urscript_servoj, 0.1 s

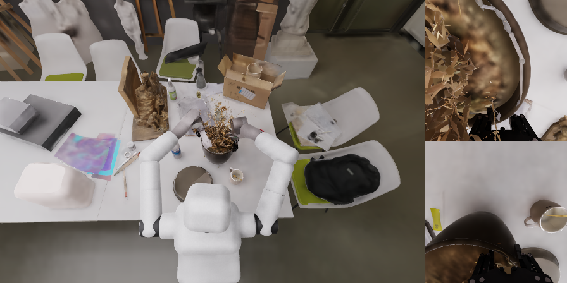R joints 119 20 -138 -73 -133 -21 -67, 491 -164 193, -1 3 -100, -99 -16 1, 35. L joints -100 6 114 -46 -10 -31 -64, 587 23 190, 17 -14 -98, -34 92 -19, 27. Camera -113 -5 1343, 49 -2 -87, -2 -100 1
servoj([2.0694, 0.3533, -2.4030, -1.2793, -2.3190, -0.3620, -1.1702]) # right
rq_move(129) # right
servoj([-1.7478, 0.0989, 1.9850, -0.8063, -0.1668, -0.5414, -1.1211]) # left
rq_move(157) # left

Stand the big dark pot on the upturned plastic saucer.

servoj([2.1038, 0.3551, -2.3926, -1.2718, -2.3100, -0.3728, -1.1822]) # right
rq_move(255) # right
servoj([-1.7921, 0.0983, 2.0032, -0.7968, -0.1970, -0.5289, -1.1128]) # left
rq_move(255) # left
